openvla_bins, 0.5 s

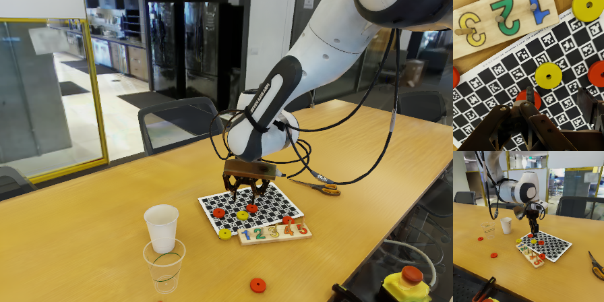R 54 150 908, -5 88 48, -99 -11 9, 52. Camera 593, 4 -90 -42

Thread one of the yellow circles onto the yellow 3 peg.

127 159 142 128 142 135 151
